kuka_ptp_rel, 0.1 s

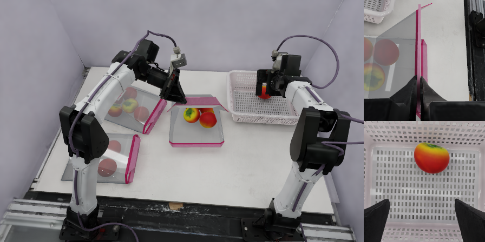R joints -8 110 87 -19 -3 -5, 511 -370 137, 73 -4 -68, -4 -100 2, 89. L joints -24 125 127 -62 61 36, 378 -16 242, -15 -90 -41, -94 0 33, 3. Camera -129 -27 838, 57 3 -82, 1 -100 -3

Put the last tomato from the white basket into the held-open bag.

R: PTP_REL {A1 -0.32, A2 1.68, A3 1.80, A4 -0.32, A5 -0.32, A6 -0.29}
R: GRIP(88.3)
L: GRIP(0.0)
